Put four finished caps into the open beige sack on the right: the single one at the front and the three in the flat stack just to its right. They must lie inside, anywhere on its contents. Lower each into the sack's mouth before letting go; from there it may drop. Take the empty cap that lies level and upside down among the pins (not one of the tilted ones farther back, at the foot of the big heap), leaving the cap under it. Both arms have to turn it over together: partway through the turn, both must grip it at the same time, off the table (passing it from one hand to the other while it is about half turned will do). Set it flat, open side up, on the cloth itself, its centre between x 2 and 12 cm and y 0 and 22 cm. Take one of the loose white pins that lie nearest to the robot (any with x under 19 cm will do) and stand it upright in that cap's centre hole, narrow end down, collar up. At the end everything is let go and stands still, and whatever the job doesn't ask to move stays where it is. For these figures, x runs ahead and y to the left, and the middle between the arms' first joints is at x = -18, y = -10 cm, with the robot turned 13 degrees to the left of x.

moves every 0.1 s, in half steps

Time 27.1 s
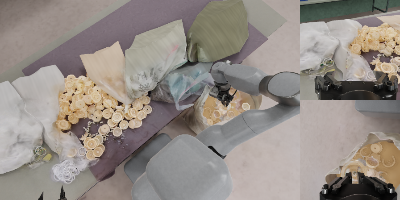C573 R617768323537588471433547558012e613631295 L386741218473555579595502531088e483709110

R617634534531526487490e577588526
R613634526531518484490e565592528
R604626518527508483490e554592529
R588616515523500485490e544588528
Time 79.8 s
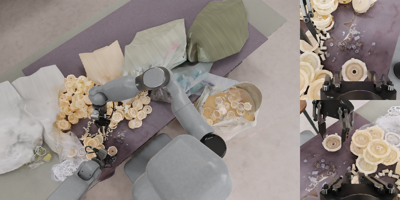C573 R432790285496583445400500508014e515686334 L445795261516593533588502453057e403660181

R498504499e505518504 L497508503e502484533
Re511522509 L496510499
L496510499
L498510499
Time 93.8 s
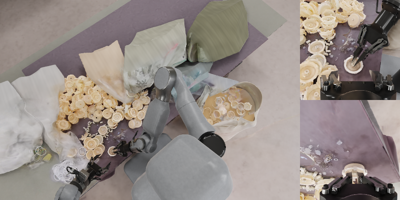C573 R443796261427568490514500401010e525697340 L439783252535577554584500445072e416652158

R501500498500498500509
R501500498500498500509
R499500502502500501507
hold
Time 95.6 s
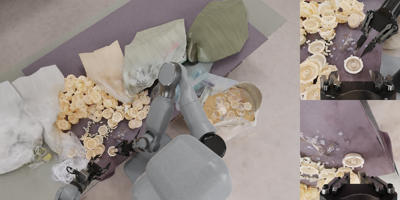C573 R447786261427568490515501401018e530690342 L439783252535577554584500445072e416652158

R507474504
R506484502e516496505
R501494498e510504503
R500498497
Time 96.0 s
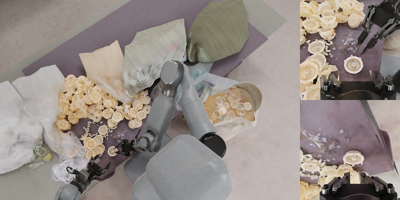C573 R448784261427568490514501401018e532689343 L439783252535577554584500445072e416652158

hold
hold
hold
hold
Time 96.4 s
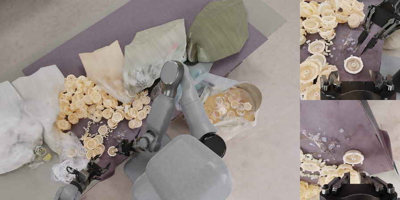C573 R448784261427568490514501401018e532689343 L439783252535577554584500445072e416652158

hold
hold
hold
hold
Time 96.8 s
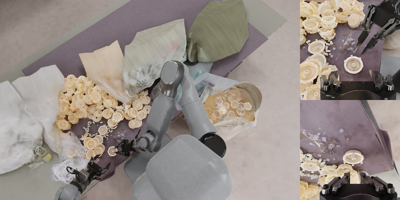C573 R448783261427568490515501401018e532689343 L439783252535577554584500445072e416652158

hold
hold
hold
hold
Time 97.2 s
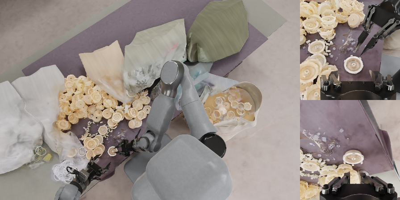C573 R448783261427568490515501401018e532689343 L439783252535577554584500445072e416652158

done
